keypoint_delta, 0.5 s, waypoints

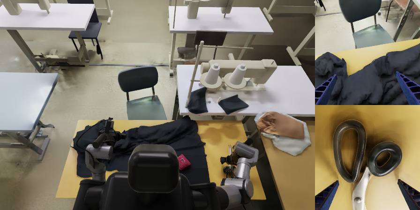R 524 1283 365, 1 100 -7, -99 2 13, 102. L -259 1054 522, 11 61 78, 99 0 -14, 103. Camera 1297, 1 83 56, 100 -1 0

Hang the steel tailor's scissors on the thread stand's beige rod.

R486501488514497519512495420
